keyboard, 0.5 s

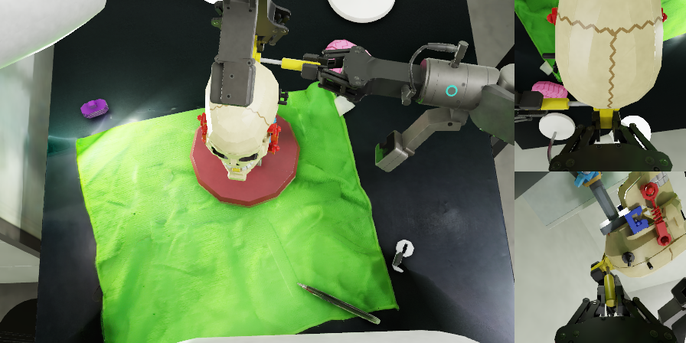R 65 670 353, -99 -2 16, -13 -47 -88, 12. L -6 665 385, 2 100 6, -99 1 16, 14. Camera 891, 0 95 31, 100 0 0

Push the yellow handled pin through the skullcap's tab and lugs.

R> a10 w2 x12 L> x14
